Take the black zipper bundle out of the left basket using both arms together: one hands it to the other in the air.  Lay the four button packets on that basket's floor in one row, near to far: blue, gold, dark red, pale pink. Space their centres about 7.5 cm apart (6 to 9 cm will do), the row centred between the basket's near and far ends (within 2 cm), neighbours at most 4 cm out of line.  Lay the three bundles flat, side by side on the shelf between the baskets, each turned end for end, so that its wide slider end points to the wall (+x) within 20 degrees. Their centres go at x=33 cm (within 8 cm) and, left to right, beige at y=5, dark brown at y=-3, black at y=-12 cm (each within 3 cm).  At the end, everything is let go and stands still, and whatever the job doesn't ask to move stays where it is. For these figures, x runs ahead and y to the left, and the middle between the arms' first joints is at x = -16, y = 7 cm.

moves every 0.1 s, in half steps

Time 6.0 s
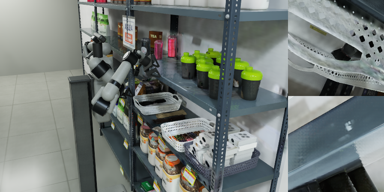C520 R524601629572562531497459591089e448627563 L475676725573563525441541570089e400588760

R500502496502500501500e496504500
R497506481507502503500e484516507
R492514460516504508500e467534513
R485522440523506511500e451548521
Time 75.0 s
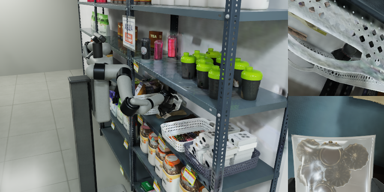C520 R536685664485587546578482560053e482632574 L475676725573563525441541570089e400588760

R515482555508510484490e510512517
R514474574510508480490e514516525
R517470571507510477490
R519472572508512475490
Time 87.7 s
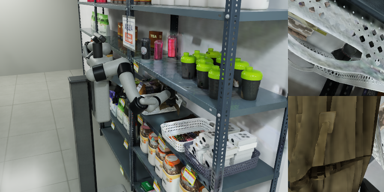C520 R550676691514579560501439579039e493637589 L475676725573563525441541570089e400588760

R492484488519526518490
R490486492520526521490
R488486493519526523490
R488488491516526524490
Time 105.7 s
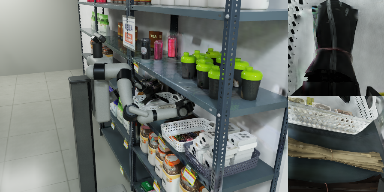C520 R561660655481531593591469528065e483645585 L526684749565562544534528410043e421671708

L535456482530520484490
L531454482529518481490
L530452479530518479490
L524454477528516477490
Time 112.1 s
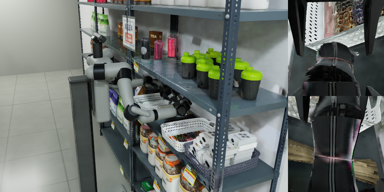C520 R560667668485537591583455532065e485647589 L553663677552542425417547469042e441651739

R500502515
R500500511503502499460
R502498507502502501460
R503498503500502500460
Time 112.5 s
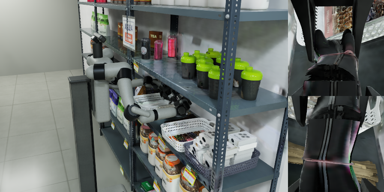C520 R560667670485537592583454532040e485647589 L553663677552542425417547469042e441651739

R501498503500500500462
R501498503500500500462
R501498503500500500462
hold
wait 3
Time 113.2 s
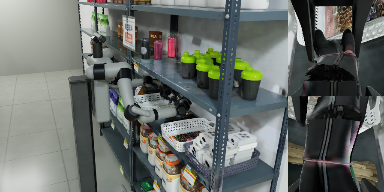C520 R560667670485537592583454532039e485647589 L553663678552542425417547469042e441651739

L498502499500500500536
L498502499500500500536
L498502499500500500531
L500500500500500500511
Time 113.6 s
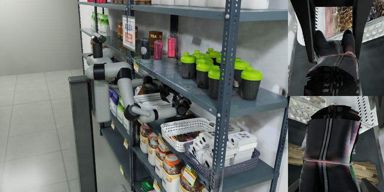C520 R560667670485537592583455532039e485647589 L553663678552542425417547469076e441651739

hold
hold
hold
L482492523
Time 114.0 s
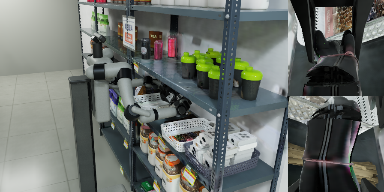C520 R560667670485537592583455532039e485647589 L553662678551541425417547469077e440651740

L467482545
R501496496507516503490 L463486561501492496500
R506492491512532507490 L462502554501486496500
R501498486512536509490 L466510543498478493500
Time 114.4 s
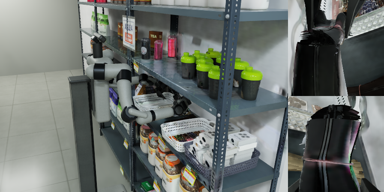C520 R562664670498531595588455516039e480649587 L546658688558539428421550464077e431650744

R500502483511534511490 L473512541498472488500
R500496485513534510490 L478514528499478491500
R501494486512536507490 L484514519500486496500
R500496489512534509490 L495504513501492496500
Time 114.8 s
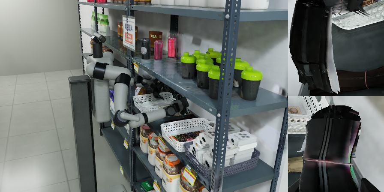C520 R563663667522523595591459489039e469654584 L543660692569534436429553453077e422653744

R500494489513534510490 L499500508
R503494488513536510490 L499500504
R503496488513536510490 Le500490511
R503504493509534510490 L500498504e501488513
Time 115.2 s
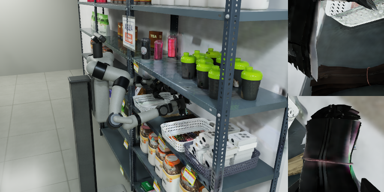C520 R564662665542518589588466465039e461658585 L543661693570534437431554452077e421653745

R503510493506536511490
R504514495506536513490 L503494503
R502518501505534515490
R503518499505534515490
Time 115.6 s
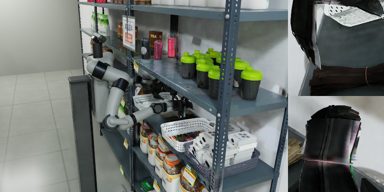C520 R566665663565520573576477439039e454663591 L542661693570535437430554453077e421652745

R504512500506534513490
R504514500504536512490
R505514498503536514490 Le504488512
R505512498506534513490 Le504486512
